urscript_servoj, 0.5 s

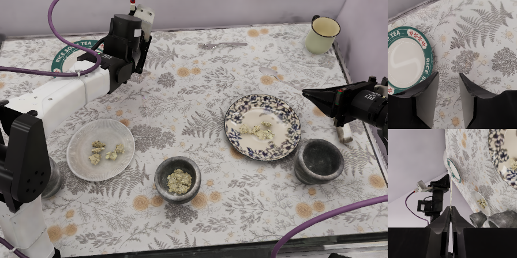R joints -14 76 56 -19 -41 76, 364 -254 221, 73 49 -48, -51 -7 -86, 2. L joints -20 117 91 -9 -20 8, 542 174 127, 83 6 -55, -13 -94 -31, 30. Camera -11 -11 746, 47 1 -88, 2 -100 0
servoj([-0.2437, 1.3331, 0.9823, -0.3320, -0.7158, 1.3228]) # right
rq_move(250) # right
servoj([-0.3567, 2.0473, 1.5849, -0.1655, -0.3525, 0.1370]) # left
rq_move(173) # left

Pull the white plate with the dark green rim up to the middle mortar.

servoj([-0.2524, 1.3494, 1.0005, -0.4120, -0.7829, 1.2693]) # right
rq_move(255) # right
servoj([-0.3353, 2.1703, 1.7566, -0.4557, -0.5615, 0.6082]) # left
rq_move(170) # left
